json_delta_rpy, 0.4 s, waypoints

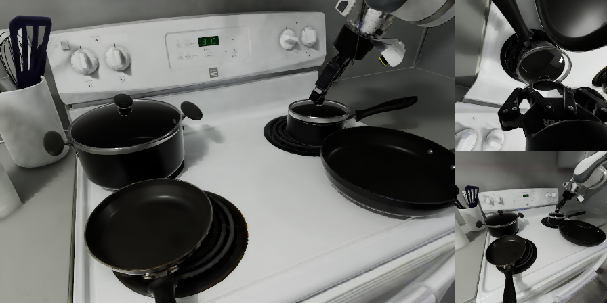R 682 51 121, 31 25 -92, -49 87 8, 64. Camera 201 574 390, 74 -41 -54, -49 -87 -2

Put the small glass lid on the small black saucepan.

{"arm": {"position": {"x": 3.2, "y": -1.3, "z": -7.6}, "rotation": {"roll": -1.5, "pitch": -3.6, "yaw": 0.4}, "grip": 0.27}}
